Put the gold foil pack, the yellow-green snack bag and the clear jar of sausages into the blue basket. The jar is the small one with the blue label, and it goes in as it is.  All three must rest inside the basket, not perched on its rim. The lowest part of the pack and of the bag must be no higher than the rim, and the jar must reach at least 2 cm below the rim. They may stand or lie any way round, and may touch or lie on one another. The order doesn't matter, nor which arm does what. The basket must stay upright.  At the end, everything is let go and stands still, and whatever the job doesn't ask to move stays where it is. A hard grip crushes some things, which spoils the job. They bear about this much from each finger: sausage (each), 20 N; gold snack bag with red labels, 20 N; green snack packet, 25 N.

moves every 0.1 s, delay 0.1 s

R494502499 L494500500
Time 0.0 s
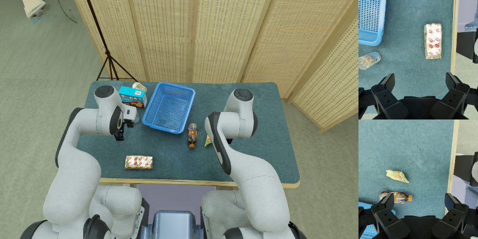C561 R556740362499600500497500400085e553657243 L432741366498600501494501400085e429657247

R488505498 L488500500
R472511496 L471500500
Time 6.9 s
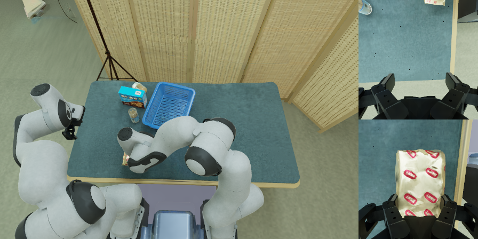C561 R441799351501600499498499400062e527664317 L375741368499600500494500400085e426652261

R505477509
R509470517
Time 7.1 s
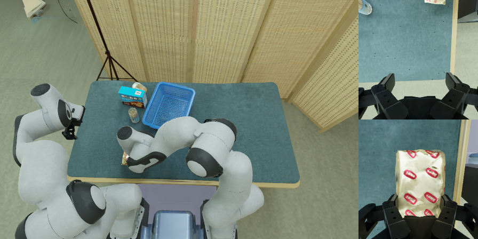C561 R441796351501600499498499400062e528662315 L375741368499600500494500400085e426652261

R517464532
R521464540500501500500
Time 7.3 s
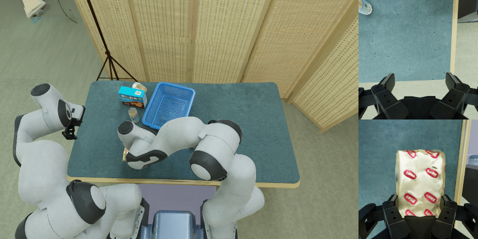C561 R444789356501600500498500400062e531660312 L375741368499600500494500400085e426652261

R525472550
R527480555500501501500
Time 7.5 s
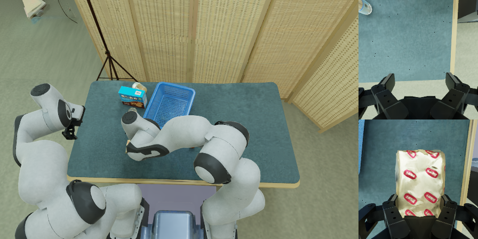C561 R450781366501600500497500400062e534658310 L375741368499600500494500400085e426652261

R528490558
R529494559499501500500
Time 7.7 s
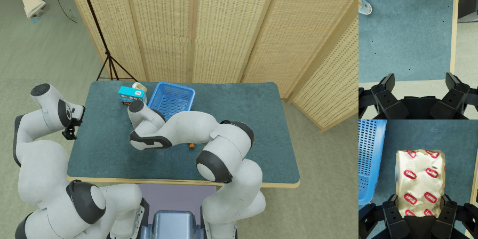C561 R456777378500600500496500400062e537657311 L375741368499600500494500400085e426652261

R527498558499502500500
R526499560
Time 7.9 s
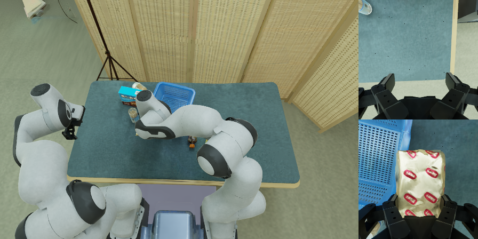C561 R463776390500600500495500400062e539659315 L375741368499600500494500400085e426652261

R527508557500501500500
R525516554
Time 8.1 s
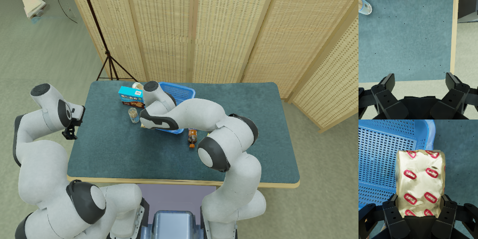C561 R470776402499600500494500400062e540661320 L375741368499600500494500400085e426652261

R520529545500501499500
R516535537
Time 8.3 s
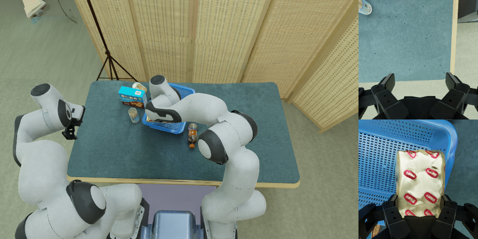C561 R476780412499600499493499400062e541665327 L375741368499600500494500400085e426652261

R509545526
R506551520
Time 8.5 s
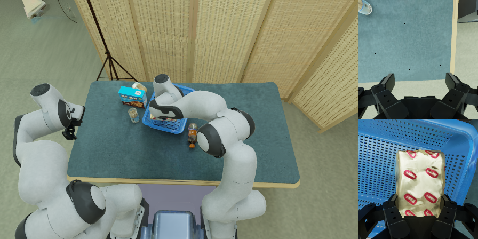C561 R480788419500600499493499400062e541671333 L375741368499600500494500400085e426652261

R503549511
R501542506
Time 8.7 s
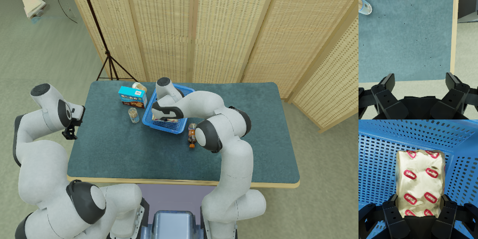C561 R481799422500600499493499400062e540676339 L375741368499600500494500400085e426652261

R499527503
R498521502
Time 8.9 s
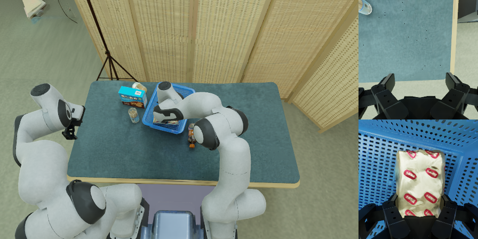C561 R481807422500600499493499400062e539680342 L375741368499600500494500400085e426652261

R500514503
R501510503
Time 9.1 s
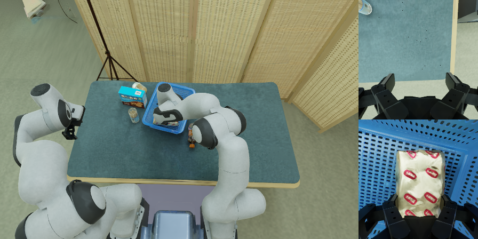C561 R481811422500600499493499400062e539682343 L375741368499600500494500400085e426652261

R500505502
R499503501
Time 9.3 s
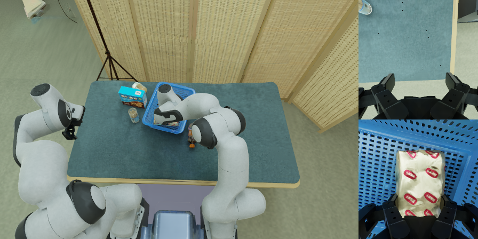C561 R481812422500600499493499400062e538683344 L375741368499600500494500400085e426652261

R499502501501501500518
R500502502501501500518
